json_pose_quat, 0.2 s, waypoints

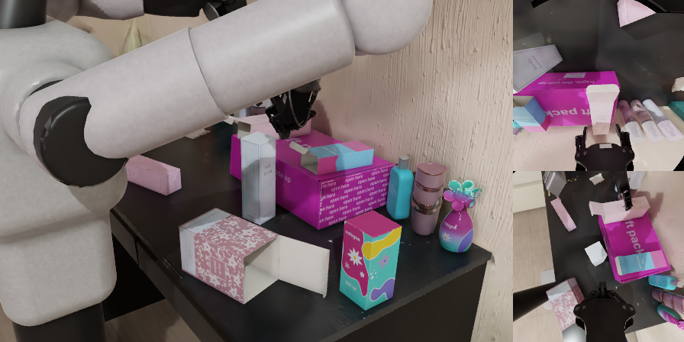R 441 34 222, 13 48 -87, 97 -26 0, 0. L 580 287 193, 45 1 -89, -1 100 0, 69. Camera -118 -704 559, 51 76 -41, 83 -56 0
{"right": {"position": [0.441, 0.034, 0.222], "rotation": [0.155, -0.767, -0.588, -0.204], "gripper": 0.000}, "left": {"position": [0.580, 0.287, 0.193], "rotation": [0.229, -0.005, 0.973, 0.002], "gripper": 0.069}}

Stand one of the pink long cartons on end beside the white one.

{"right": {"position": [0.441, 0.035, 0.222], "rotation": [0.157, -0.767, -0.587, -0.205]}, "left": {"position": [0.591, 0.288, 0.178], "rotation": [0.228, -0.011, 0.974, -0.002], "gripper": 0.070}}
